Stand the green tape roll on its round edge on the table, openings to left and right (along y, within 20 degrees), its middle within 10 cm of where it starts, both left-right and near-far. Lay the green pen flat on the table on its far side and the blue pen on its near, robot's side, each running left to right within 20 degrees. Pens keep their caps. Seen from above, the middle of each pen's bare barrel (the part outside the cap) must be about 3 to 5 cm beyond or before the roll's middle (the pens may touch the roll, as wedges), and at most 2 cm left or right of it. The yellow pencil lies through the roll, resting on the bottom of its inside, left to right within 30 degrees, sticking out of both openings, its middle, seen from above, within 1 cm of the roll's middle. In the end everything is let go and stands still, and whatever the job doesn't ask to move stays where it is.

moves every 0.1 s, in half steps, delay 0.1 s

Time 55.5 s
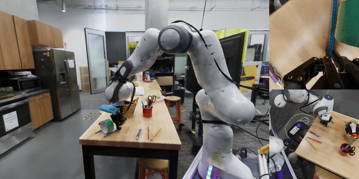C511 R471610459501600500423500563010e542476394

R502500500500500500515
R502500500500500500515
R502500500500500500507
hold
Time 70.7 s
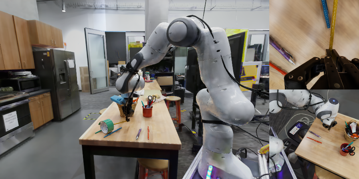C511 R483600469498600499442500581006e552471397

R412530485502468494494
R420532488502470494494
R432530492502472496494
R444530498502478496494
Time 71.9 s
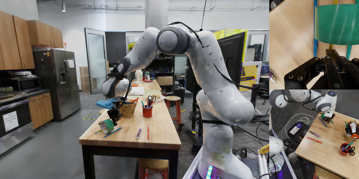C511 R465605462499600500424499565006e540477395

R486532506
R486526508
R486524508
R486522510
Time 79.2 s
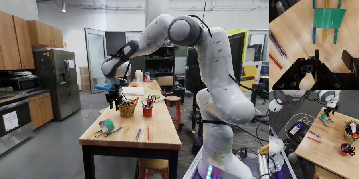C511 R464577465500600499423501564050e552470395

done
